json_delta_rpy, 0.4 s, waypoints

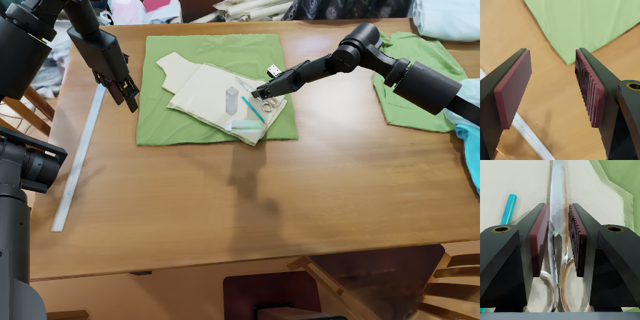R 671 83 34, 44 40 -80, 68 -74 0, 17. L 559 459 142, 1 1 -100, -56 -83 -2, 38. Camera 74 215 755, 44 -7 -90, -7 -100 4

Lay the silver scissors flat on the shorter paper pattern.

{"right": {"grip": 0.40}, "left": {"position": {"x": 0.2, "y": -0.2, "z": 0.1}, "grip": 0.47}}
